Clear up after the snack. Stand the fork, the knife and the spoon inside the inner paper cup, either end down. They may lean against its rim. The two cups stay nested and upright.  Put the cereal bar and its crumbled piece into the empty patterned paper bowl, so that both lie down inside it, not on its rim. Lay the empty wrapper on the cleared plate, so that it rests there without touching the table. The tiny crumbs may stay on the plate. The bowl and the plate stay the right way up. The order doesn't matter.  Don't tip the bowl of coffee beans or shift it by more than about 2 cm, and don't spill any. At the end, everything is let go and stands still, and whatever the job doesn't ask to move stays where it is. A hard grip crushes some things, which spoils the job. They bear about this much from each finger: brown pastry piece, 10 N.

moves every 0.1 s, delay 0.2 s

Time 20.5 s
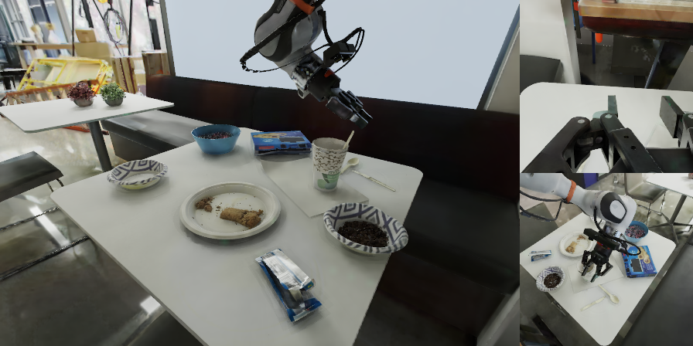C526 R568544408567558453443500418046e569440352

R511528508509512509500
R508531511510512510500
R506529510509510509500
R508531511509511508500
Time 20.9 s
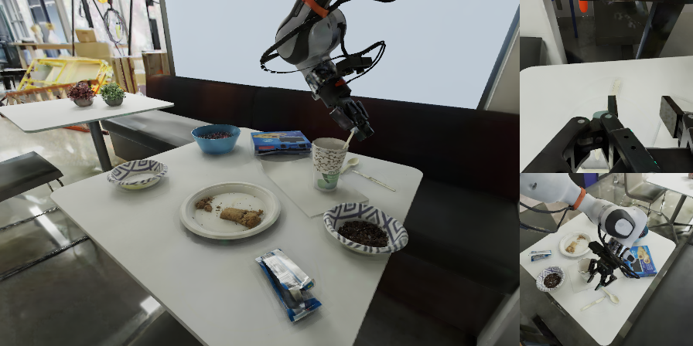C526 R571554413552569450431499428046e573439356

R508532512510511507500
R508533512510511507500
R507524507507507505500
R507520505506506504500
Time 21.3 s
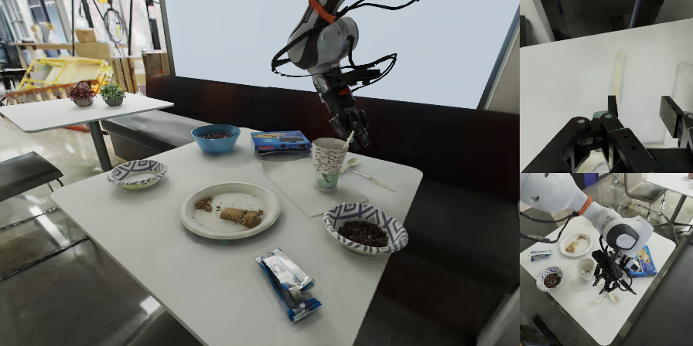C526 R572563418540578451423500437046e575439359

R505517504506505504500
R505517504506505504500
R506515503505504503500
R507514502504504503500
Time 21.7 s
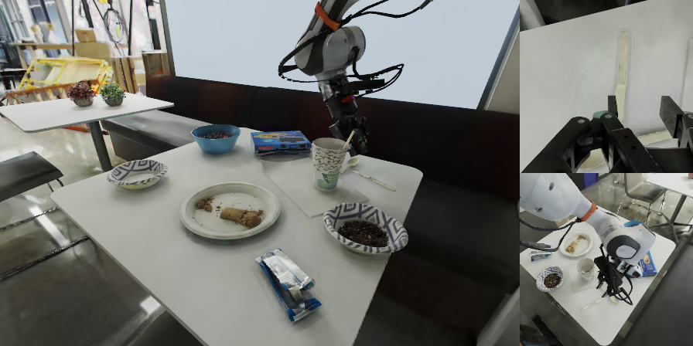C526 R572569421533582453418500443046e577441361

R507512501504503502500
R507512501504503502500
R507511501504503502500
R506510501504502502500
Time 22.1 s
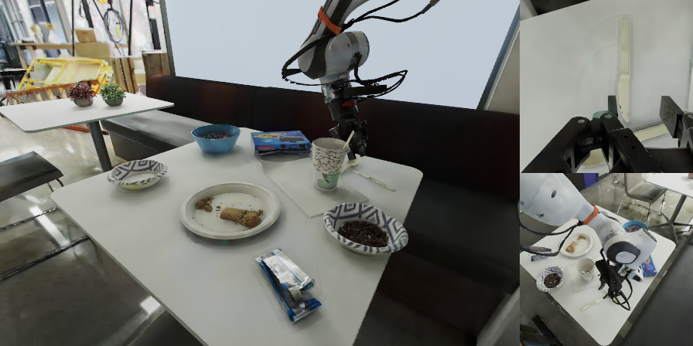C526 R572572423529584454416499446046e578442362

R506508499503501502500
R506505498
R506503497
R506502497
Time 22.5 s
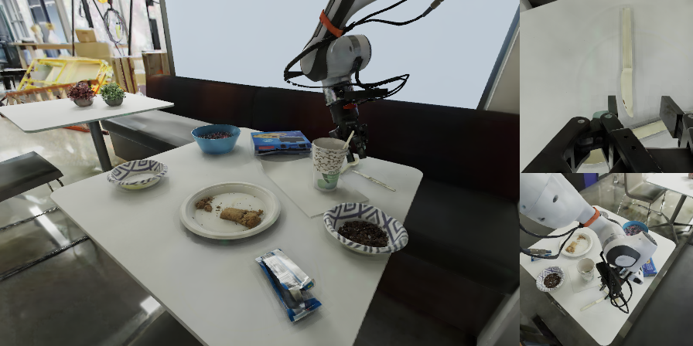C526 R572575424526585455414499449046e578442363

R507502497
R507502497
R506501496
R504499496
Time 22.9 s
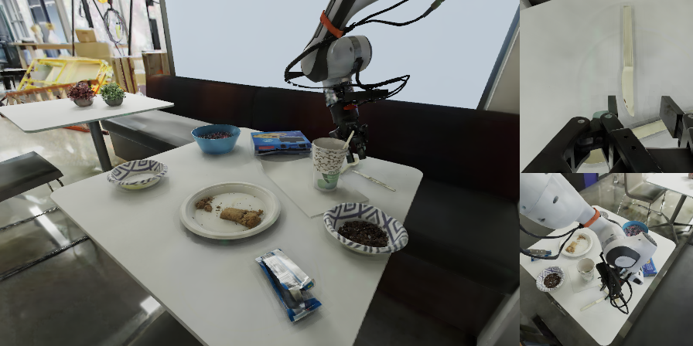C526 R573575424526586456414500449046e578442363

R502496497
R500495498
R500495499
R500497499
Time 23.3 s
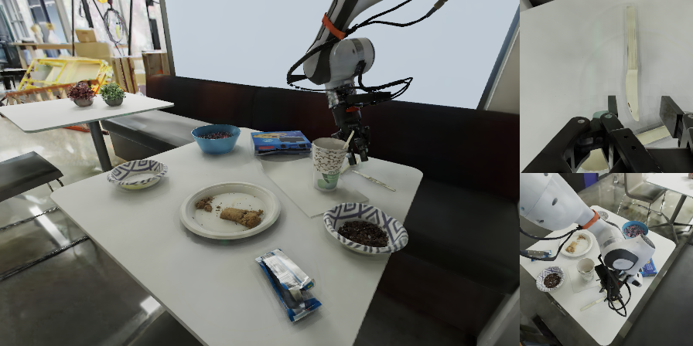C526 R574576423526586456414500449046e578442362

hold
hold
R501502501
R501502501
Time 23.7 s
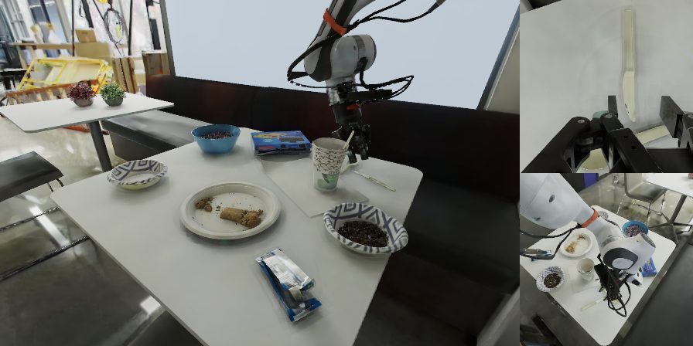C526 R574575423525586456414499449046e579440362

R501501502
R501501502
R501501502
R501501501
R501501501
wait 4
R501504501500500499492
R501506502501500499492
R503508500501499499494
R503508498
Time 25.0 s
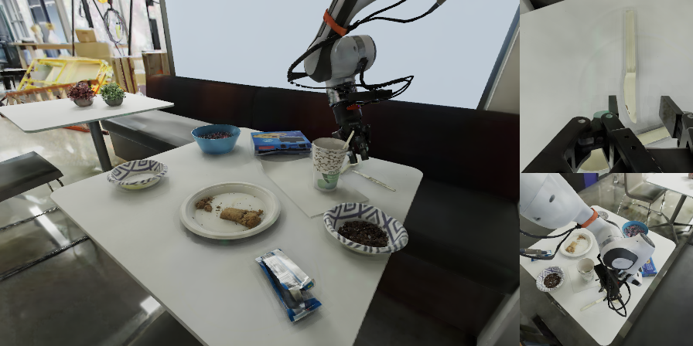C526 R574575423525586456414499448042e579440362

R503506497
R503506496
R504507495
R503505496
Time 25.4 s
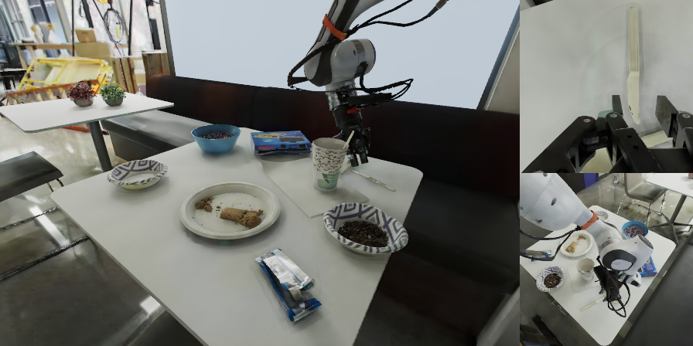C526 R575578422526586457415500448039e578441362

R503506495
R502507495
R502506495
R501507494
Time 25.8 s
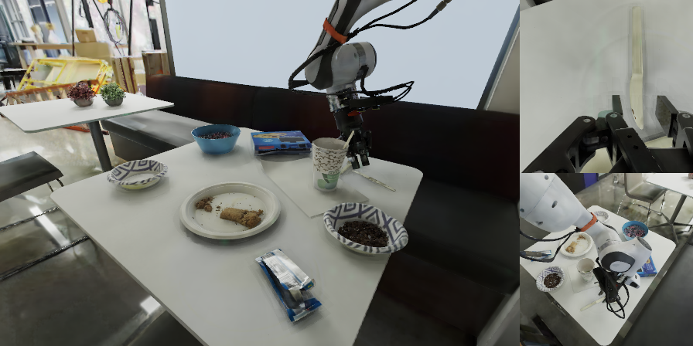C526 R576579422527586458415501447039e578442362

R501507494
R501506495
R500506496
R500506497
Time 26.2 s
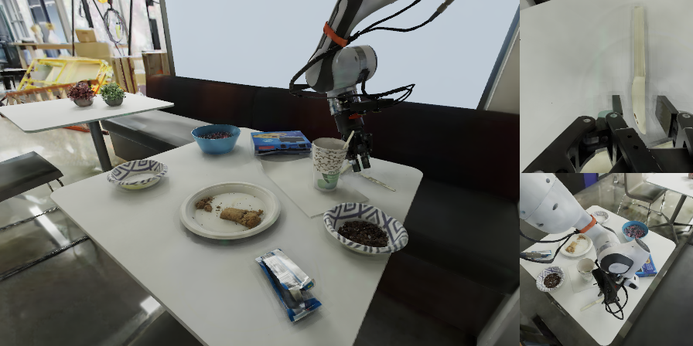C526 R576581421527586458415501447039e578443362

R499506497
R499506497
R498507497
R498507498
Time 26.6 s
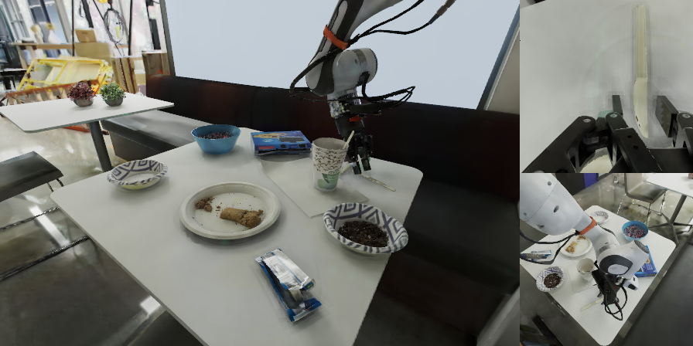C526 R577583420528586458415502447039e577443362

R498507498
R500500500500500500500
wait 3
R500500500500500500461
R500500500500500500461
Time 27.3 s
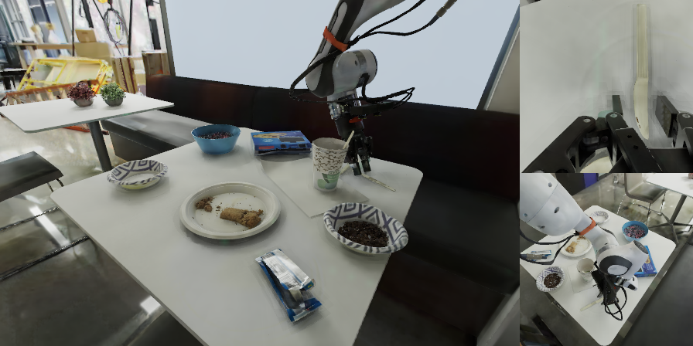C526 R577583420528586458415502447039e577444362

R500500500500500500463
R501499500500500500472
R501499500500500500482
R501499500500501500488
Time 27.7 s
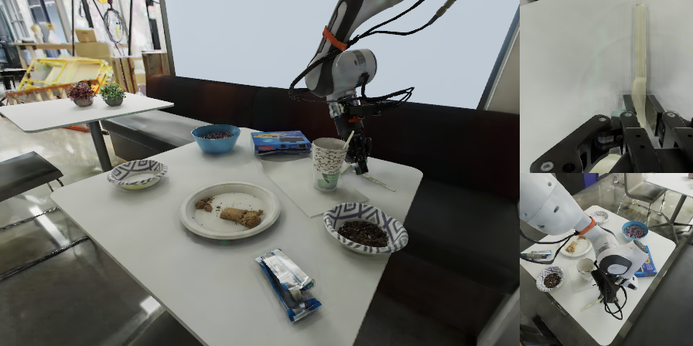C526 R576583420528586458415502447015e577443362

R501499500500501500488
R501499500500501500488
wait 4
R500479500504501503490
R500459501508502505490
R497440504513507508490
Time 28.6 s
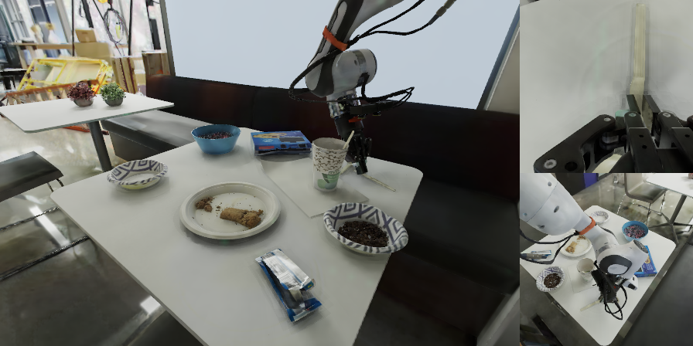C526 R577583421528587458416502447012e577442362

R494426504516511510490
R490426502518515510490
R488431500518518511490
R487438497518519510490
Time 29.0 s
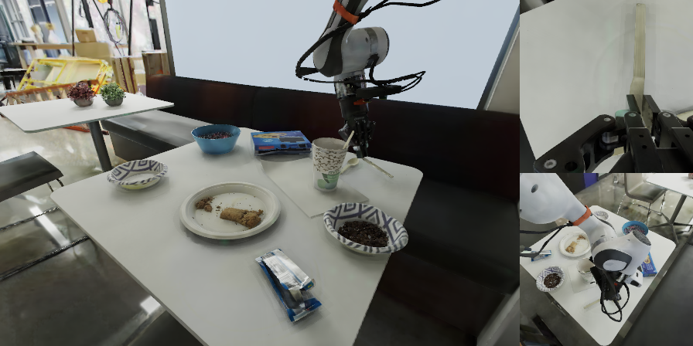C526 R576569427521593470413504452012e581430357

R487443497518519509490
R487446496518520508490
R487446496519520508490
R486447495519520507490
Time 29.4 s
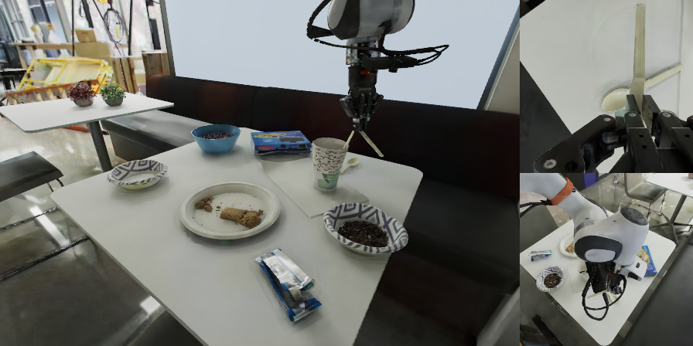C526 R573551431509599487405504468012e587414347

R487447493519519506490
R487448491519519504490
R486449489519519503490
R489465488513513503490
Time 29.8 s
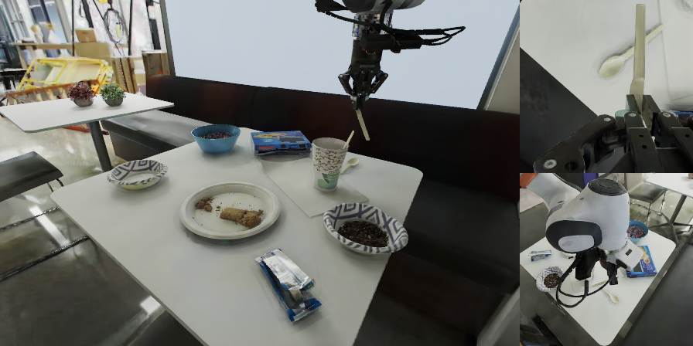C526 R569536434503600507401504489012e593404336

R493479488506507503490
R499491491502504503490
R503495496
R503496498
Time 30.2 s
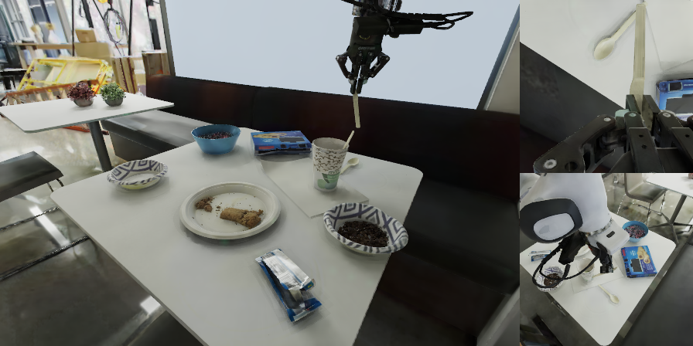C526 R565527431503598520400503501012e598398328

R501496498
R499496498
R499497498
R499498499
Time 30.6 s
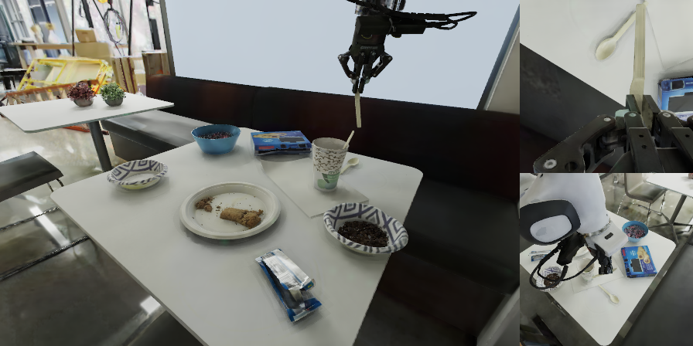C526 R566526431503598521400502503012e599397328

hold
hold
hold
hold
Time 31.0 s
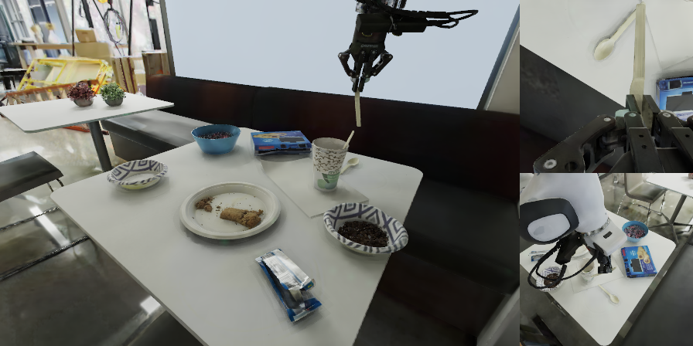C526 R566526431502598521400502503012e600396327

R501486496505504499490
R502472492510508499490
R496466484513511500490
R492473480509509502490
R488476476509510503490
R492483482507508503490
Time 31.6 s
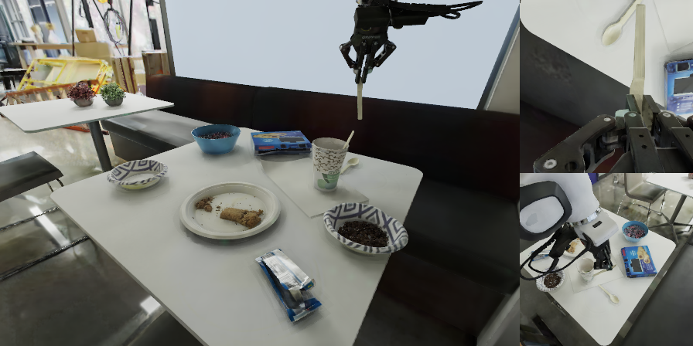C526 R566519430508595531401505511012e605394323

R487484479509510501490
R482484474511513499490
R484486479509511498490
R478487476511512497490
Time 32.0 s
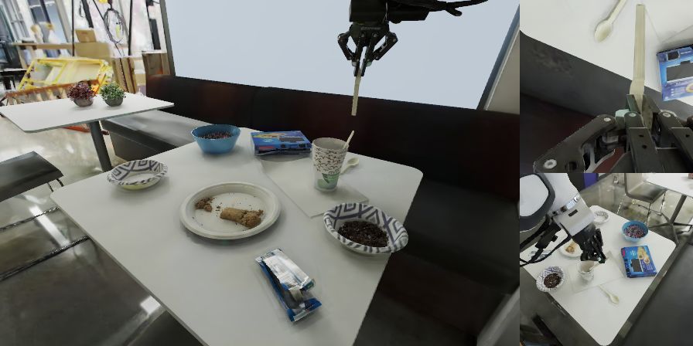C526 R562514424509591540402501519012e615391321

R476489476512513496490
R480491481511512496490
R479498480513513494490
R480503481515515493490
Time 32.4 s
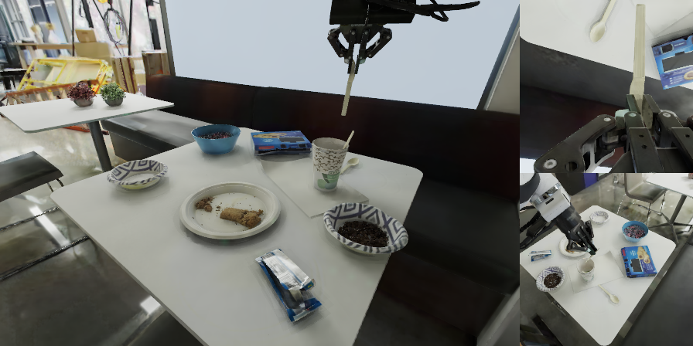C526 R555512415515586549405500530012e618390319

R485518486516513492490
R489531492515510491490
R494538499514508490490
R496543503514505490490
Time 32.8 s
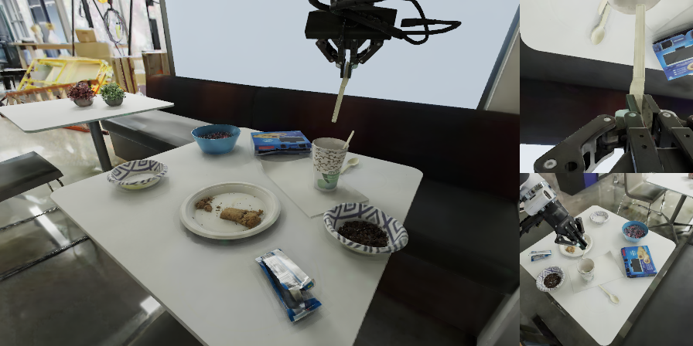C526 R549515406524579556409498541012e611391317

R494544505513503491490
R492545505513502492490
R491547506510501494490
R491550508508500495490
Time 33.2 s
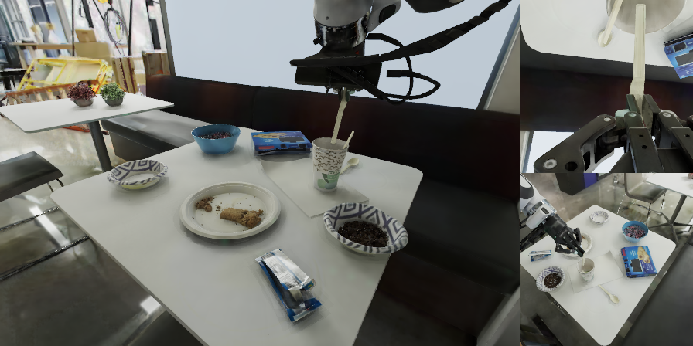C526 R549527403532571563411500546012e595395315

R491550509506500496490
R492550510504500496490
R492550511503500497490
R493537511502500498518
